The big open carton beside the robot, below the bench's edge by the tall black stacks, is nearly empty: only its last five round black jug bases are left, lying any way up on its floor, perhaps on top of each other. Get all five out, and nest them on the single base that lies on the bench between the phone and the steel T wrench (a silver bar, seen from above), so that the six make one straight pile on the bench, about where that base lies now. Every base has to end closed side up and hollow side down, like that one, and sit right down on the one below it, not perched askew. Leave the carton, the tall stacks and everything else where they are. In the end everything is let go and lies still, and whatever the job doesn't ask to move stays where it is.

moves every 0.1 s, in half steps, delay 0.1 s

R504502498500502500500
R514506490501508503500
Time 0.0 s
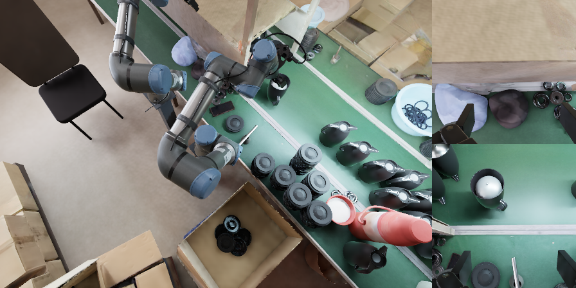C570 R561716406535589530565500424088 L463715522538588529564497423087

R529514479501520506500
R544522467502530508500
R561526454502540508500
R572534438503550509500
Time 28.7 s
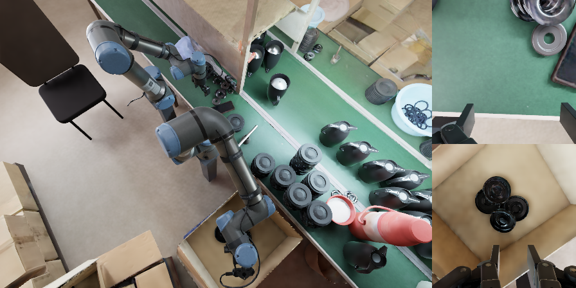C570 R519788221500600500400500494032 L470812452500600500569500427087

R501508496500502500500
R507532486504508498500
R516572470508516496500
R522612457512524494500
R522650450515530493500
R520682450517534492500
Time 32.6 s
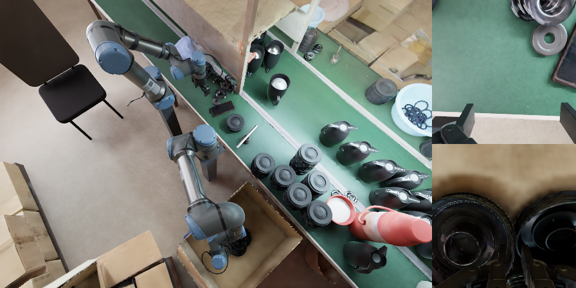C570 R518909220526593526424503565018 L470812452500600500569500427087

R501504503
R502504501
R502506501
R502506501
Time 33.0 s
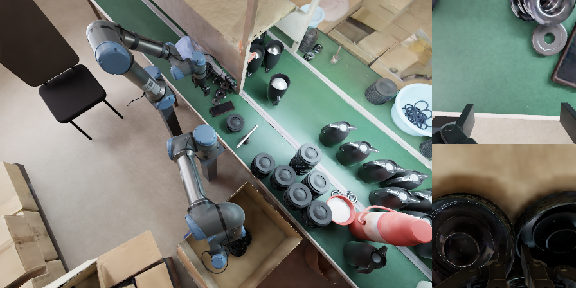C570 R518910220526593527424503565018 L470812452500600500569500427087

R504506501
R503502499
R503504499
R502504501
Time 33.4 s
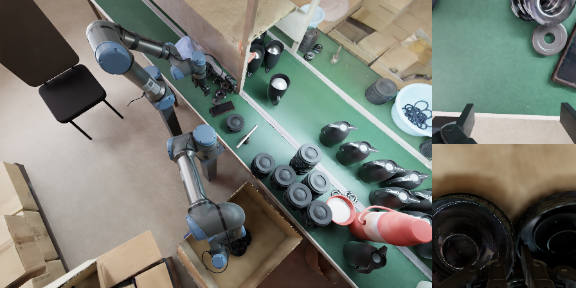C570 R518911220526593527424503565018 L470812452500600500569500427087

R502504501
R502504501
R502504501
R502504501
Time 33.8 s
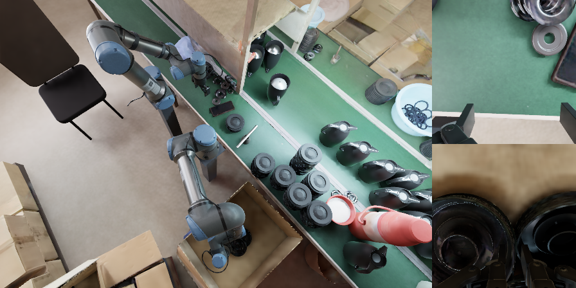C570 R518912221526593527424503565018 L470812452500600500569500427087

R503504499
hold
hold
hold
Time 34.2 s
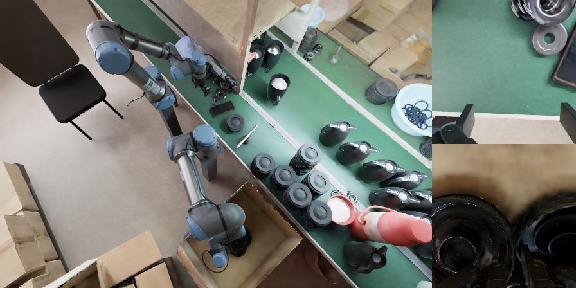C570 R519913221526593527424503565018 L470812452500600500569500427087

hold
R500498500500500500482
R500498500500500500482
R500498500500500500483
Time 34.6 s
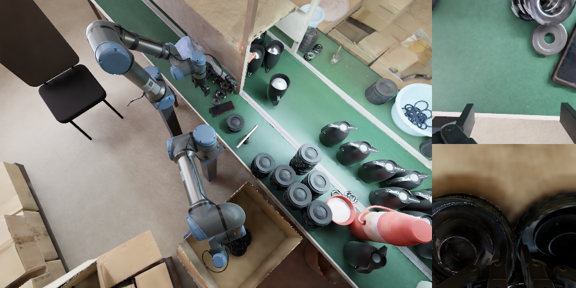C570 R519913221526593527424503565003 L470812452500600500569500427087

hold
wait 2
R500488500
R500476500
R502450501
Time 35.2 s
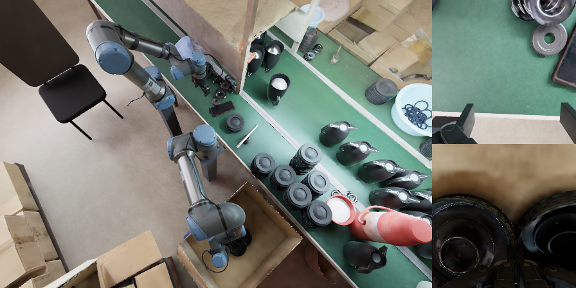C570 R519911221526593527424503565003 L470812452500600500569500427087

R502432501
R502400504
R504382505
R504366508
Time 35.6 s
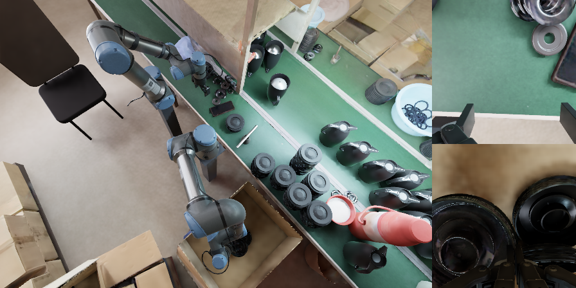C570 R519895221526593527424503565003 L470812452500600500569500427087

R505368511
R507370515
R508370517
R510370521498498499498
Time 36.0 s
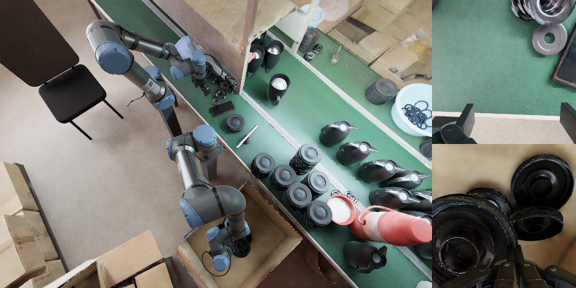C570 R520871224526593527424503565003 L470812452500600500569500427087

R510370524497494498498
R513372531497488501498
R514374536499482502498
R515378545503476507498
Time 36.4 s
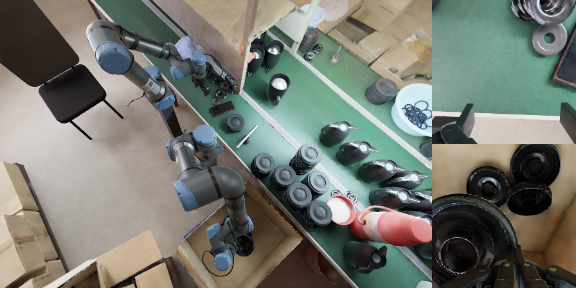C570 R522847229524593527420503560003 L470812452500600500569500427087

R516380550504474508498
R520384560508470510498
R521388568508470510498
R520410562508472510498
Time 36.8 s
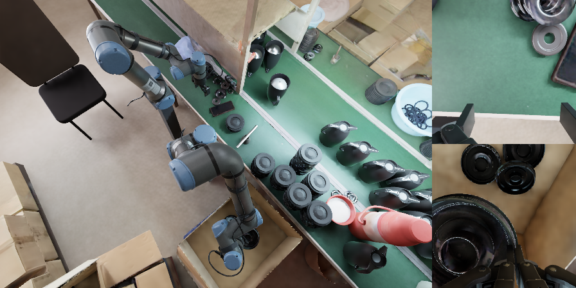C570 R526826240514593535411496545003 L470812452500600500569500427087

R519426554506476509498
R508462530504486505498
R505480511502492501498
hold
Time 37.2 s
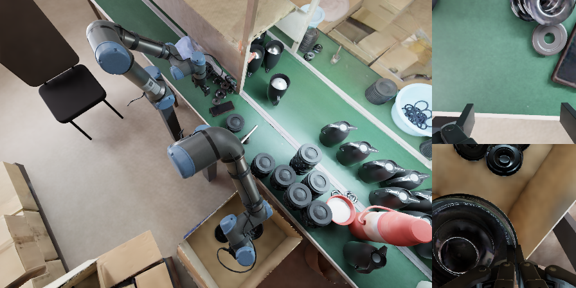C570 R528817247506592538407492535003 L470812452500600500569500427087

hold
hold
hold
R505488511502496504498 L511492491499502494460
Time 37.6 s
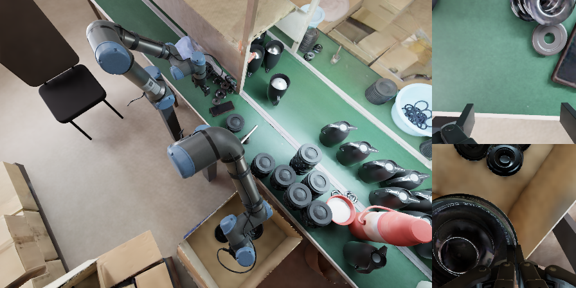C570 R528817246506592538407492535003 L470812452500600500569500427087

R509476523504490505498 L522482481501506488460
R515454542507482507498 L540466467501512477460
R516444550508478506498 L549458461502514472462
R523432565512472508498 L558450450504516466478
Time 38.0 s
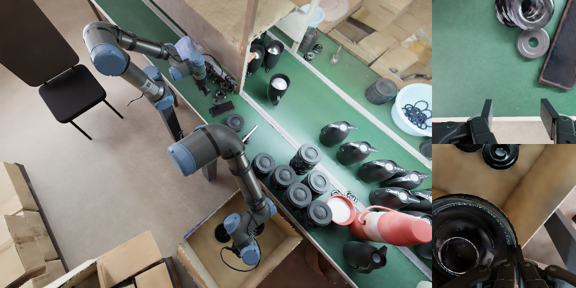C570 R530810253499591542404487526003 L476807447512599500564493423044

R523430572513470509498 L565446445503518463487
R526426579515466510498 L567440442504520462500
R525428580518466510498 L567442442503520461500
R527430581518466510498 L565442440504520462500
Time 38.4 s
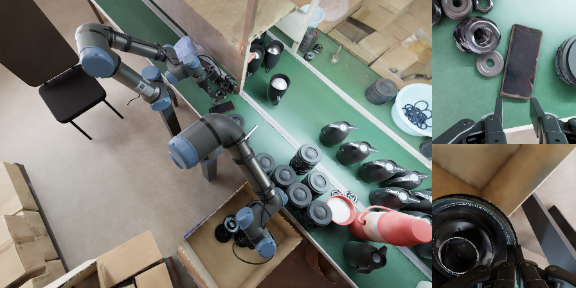C570 R534798266485586549402480505003 L487797437535594500551481416031

R527432581520468509498 L567442442503520461500
R528432583520468509498 L565442440503520463500
R528432583523468509498 L567442442502520462500
R529434585523468509498 L565442440502520462500
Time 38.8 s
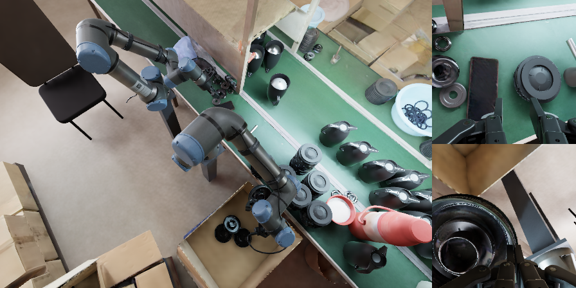C570 R539786281469577555405474482003 L499787426556583496535472410031

R529434585523470509498 L567440442503520461500
R529436585526470508498 L565440440504520462500
R529436585526472508498 L565440440504518462500
R528438587527472506498 L567440442504520462500
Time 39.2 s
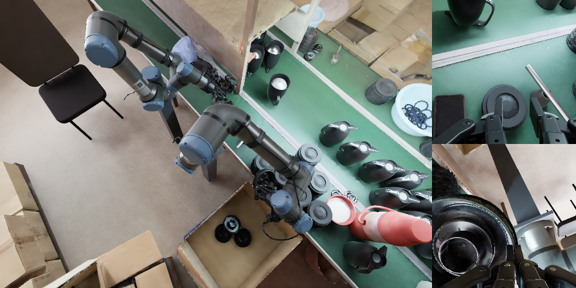C570 R544774297454566560412474460003 L511776416574567490516468407031

R528438587526474508498 L567440442503520461500
R528438587529474508498 L567442442503520461500
R529438585529476508498 L565440440502520462500
R529440588527478506498 L565440440503520463500
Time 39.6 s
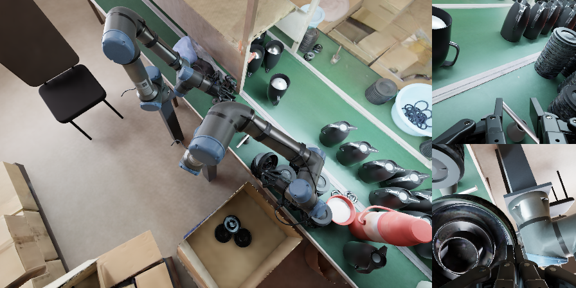C570 R549763312441553561421479443003 L523765405586547481497468405031

R530440586527480506498 L565440440504520462500
R529440588527480506498 L565442440504518462500
R529440585527482506498 L565442440503520461500
R528440587524484507498 L564440439503520461500
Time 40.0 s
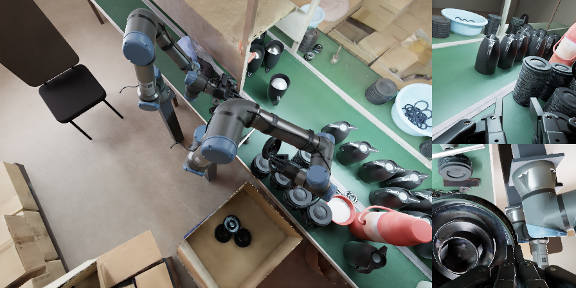C570 R554752328432540561430486430003 L535754395592526471478474406031

R529440588524486507498 L564442439504520462500
R529440588523486506498 L564442439504520462500
R529442588524488504498 L565440440503520463500
R530442586519490504498 L562440441503520461500
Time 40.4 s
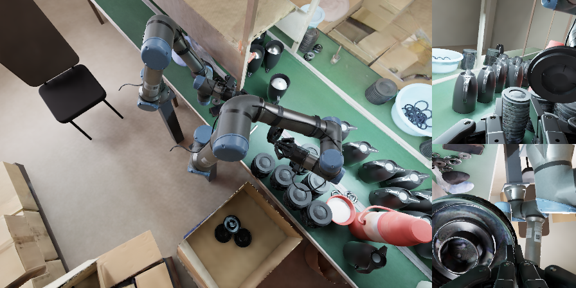C570 R559741344425528560436494423003 L547743384591504460461483410031

R529442588519490504498 L564440439504520462500
R526448579512494503498 L556450446504518466500
R523454569508496503498 L549456454503516471500
R518466549 L534468465500510478500
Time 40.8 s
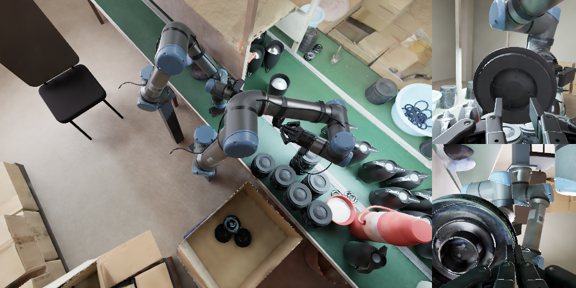C570 R564731358422521559440500420003 L557733375585486450449495414031

R514474539 L526474472501508481500
R506488519 L513488485500504493500
R503494509 L507496493
hold
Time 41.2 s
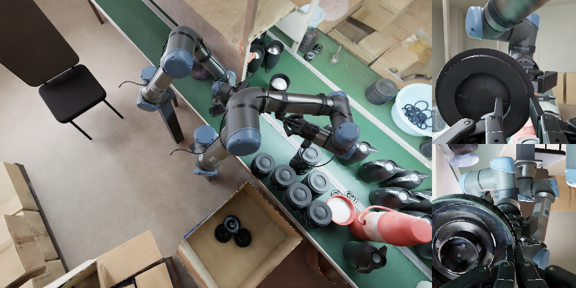C570 R566728363422521559440500420003 L561730371582480447445499416031

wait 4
L502498497
L503498495502502501500
L503498495
L503500495
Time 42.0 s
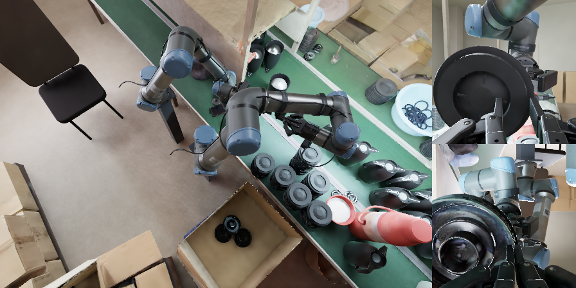C570 R566728363422521559440500420003 L561730370582481446445499417031

L502498497
L503498495502500501500
L503502495
L505500496
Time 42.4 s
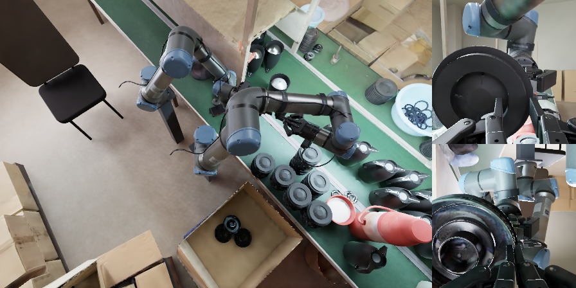C570 R566728363422521559440500420003 L562730370582481446445499417031

L504498498
L505500496
L503502495502502501500
L505502496
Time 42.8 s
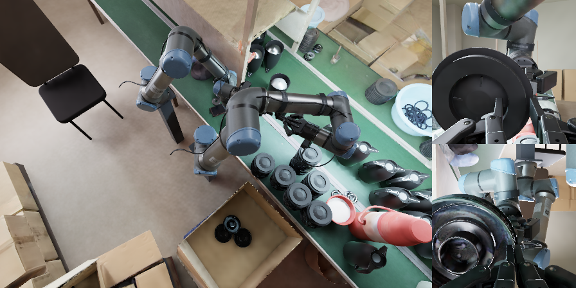C570 R566728363422521559440500420003 L562729369582481445444500417031

L504502498
L506498499
L505500496
L505500496
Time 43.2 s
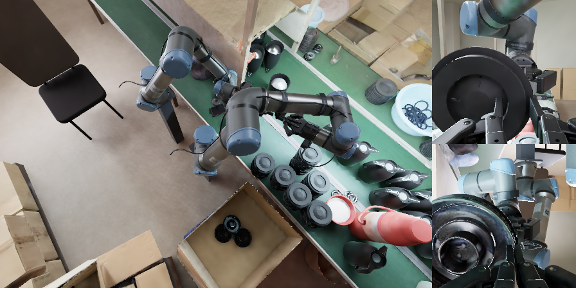C570 R566728363422521559440500420003 L563729369581482445444500417031

L505502496
L504502498
L505502496
L504502498
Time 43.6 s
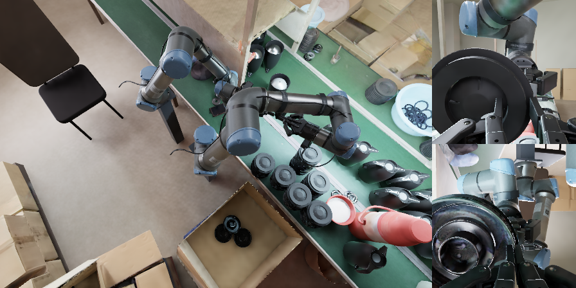C570 R566728363422521559440500420003 L564729368581482445444500417031

L506502499
L504504498
L504504498
L501504498
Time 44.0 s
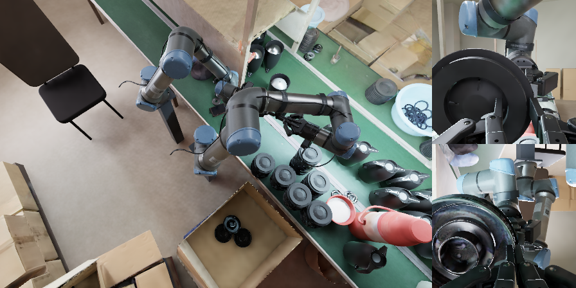C570 R566728363422521559440500420003 L564729368581482445444500417031

hold
hold
L502502501500500500469
L500502500500500500469
L500500500500500500471
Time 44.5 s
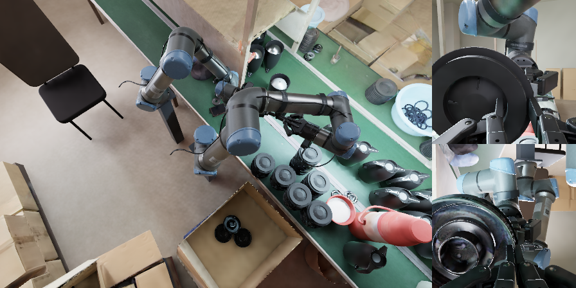C570 R566728363422521559440500420003 L564729368581482445444500417021

L500500500500500500478
L500500500500500500478
L500500500500500500478
R500500500500500500529
R502500501500500500529
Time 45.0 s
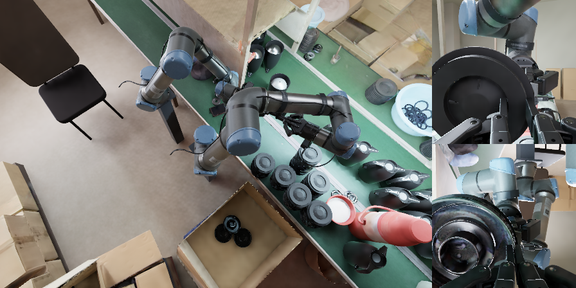C570 R566728363422521559440500420003 L564729368581482445444500417021

R502500501500500500529
R500500500500500500516
R502498497
R505496496
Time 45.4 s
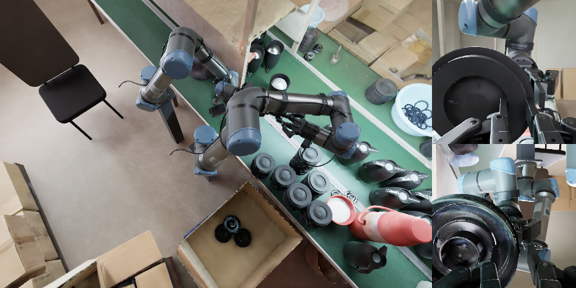C570 R566728363422521559440500420032 L564729368581482445444500417021

R515488489
R524480483
R540468470
R551462465
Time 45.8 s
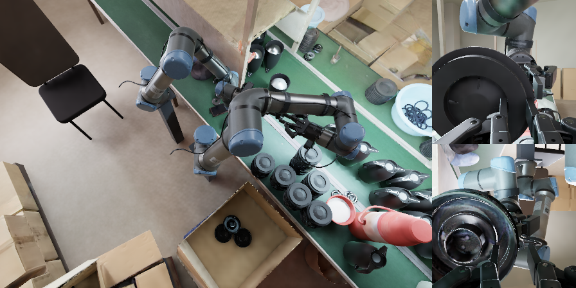C570 R570724360422520559440500420032 L564729368581482445444500417021

R552462463
R547466467
R526480479
R511492491
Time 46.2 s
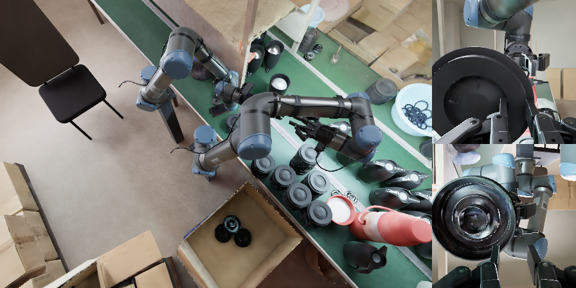C570 R579718355422521559440500420032 L564729368581482445444500417021

hold
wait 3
L502502501501498503490
L508510503500498507490
L515520503500496514490
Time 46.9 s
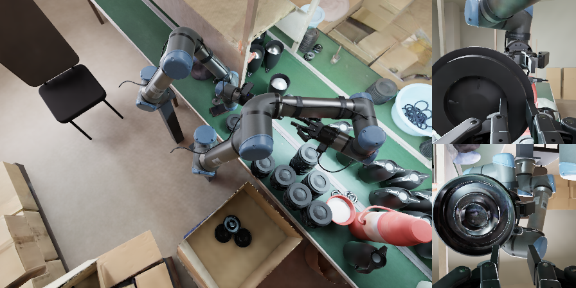C570 R579718355422520559440500420032 L565730368582483445445499417021

L523530506501496520490
L528542509501494527490
L531554512502492533490
L533566515501490537490
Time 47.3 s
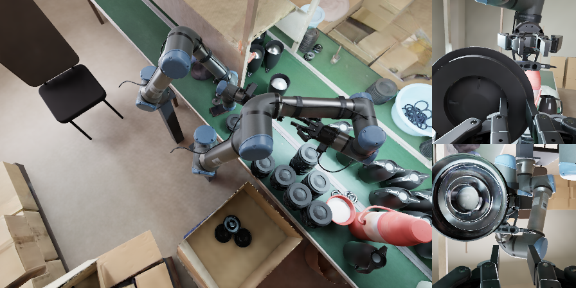C570 R579718355422521559440500420032 L570737369585497448448491415021

L530578516502488543490
L525592517504488547490
L515602520507486551490
L506612523508486552490
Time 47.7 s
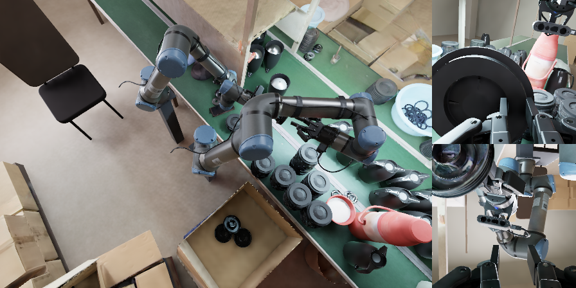C570 R579718355422521559440500420032 L575754372586524455459480411021

L492618526510486556490
L478624529512486557490
L463626533514486558490
L449626535514486558490
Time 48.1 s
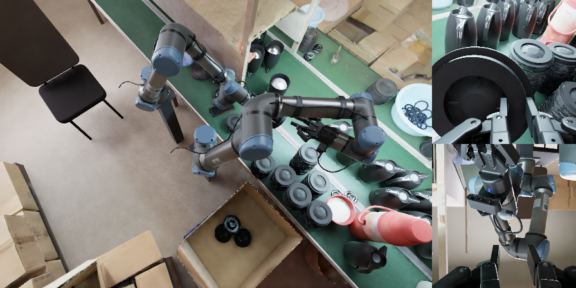C570 R579718355422521559440500420032 L571777377575556466476475406021

L433622537516488557490
L420614539519488557490
L408606541520490555490
L400596543520490552490
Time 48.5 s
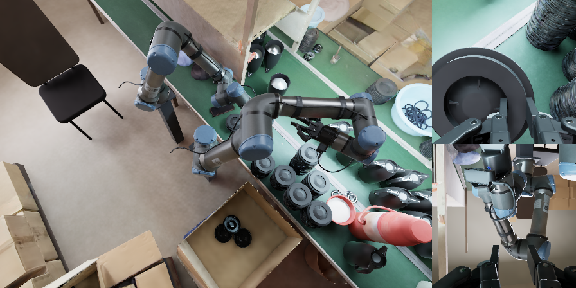C570 R579718355422521559440500420032 L558798384552583479492480402021

L396584542519492550490
L394570541519494547490
L395558540518496544490
L402546537516496540490
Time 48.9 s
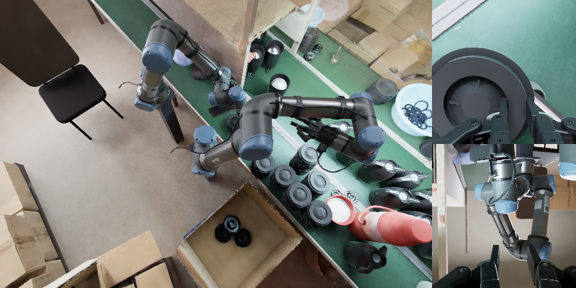C570 R579718355422521559440500420032 L539813392524597491500491400021

L410536533515496535490
L422526529514498529490
L435518523511498522490
L453510519508500517490
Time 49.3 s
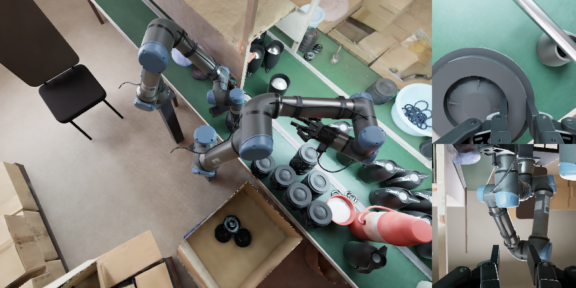C570 R579718355422521559440500420032 L524818397505600500503500400021

L470504511505500511490
L487500505
hold
hold
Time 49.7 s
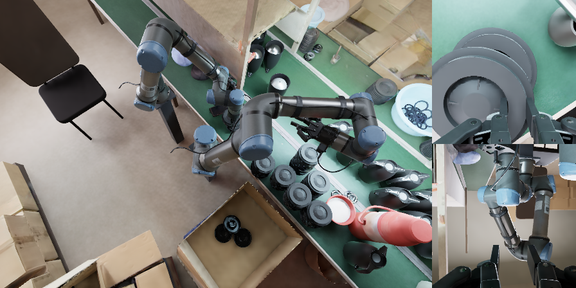C570 R579718355422521559440500420032 L520819399500600502503502400021

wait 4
L513508495
L537522482
L547528477
L532520485
L511508495
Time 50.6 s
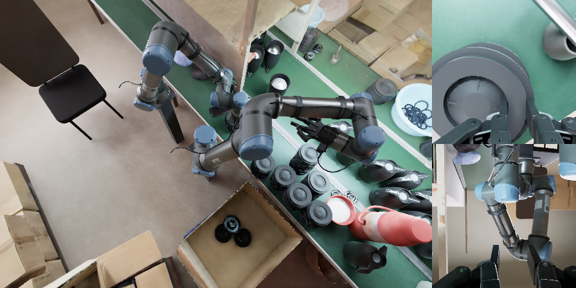C570 R579718355422521559440500420032 L526822396500600502503502400021

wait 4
L502502501
L502504501
L500506500
L500506500
L500506500
